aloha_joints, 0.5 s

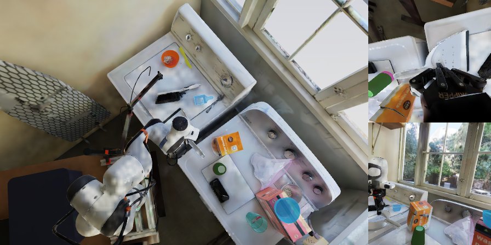R joints -4 -7 45 -145 4 141 23, 351 292 110, 3 -2 -100, -25 97 -2, 2. Camera 320 123 1345, 4 19 -98, 98 -20 1
[-0.077, -0.119, 0.788, -2.527, 0.062, 2.457, 0.400, 0.02]

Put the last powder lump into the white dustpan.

[-0.068, -0.065, 0.822, -2.516, 0.060, 2.474, 0.416, 0.00]
